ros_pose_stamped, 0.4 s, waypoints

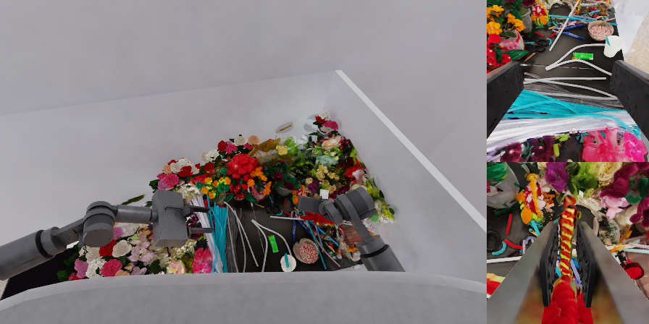R 508 -278 185, 55 -19 -81, -27 -96 5, 13. L 414 133 255, 21 -77 -61, -97 -26 0, 68. Base. Camera 63 3 970, 64 1 -77, -1 -100 -2
right_pose: {position: {x: 0.5078, y: -0.2780, z: 0.1848}, orientation: {x: 0.944, y: -0.121, z: 0.301, w: 0.065}}
right_gripper: {position: 0.0127}
left_pose: {position: {x: 0.4139, y: 0.1332, z: 0.2547}, orientation: {x: 0.711, y: -0.545, z: 0.353, w: 0.268}}
left_gripper: {position: 0.0682}
base: {forward: 0.0000, left: 0.0000, turn_left: 0.000}

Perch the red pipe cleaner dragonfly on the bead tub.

right_pose: {position: {x: 0.4468, y: -0.2364, z: 0.1233}, orientation: {x: 0.944, y: -0.077, z: 0.319, w: 0.007}}
right_gripper: {position: 0.0057}
left_pose: {position: {x: 0.4139, y: 0.1332, z: 0.2548}, orientation: {x: 0.712, y: -0.544, z: 0.353, w: 0.268}}
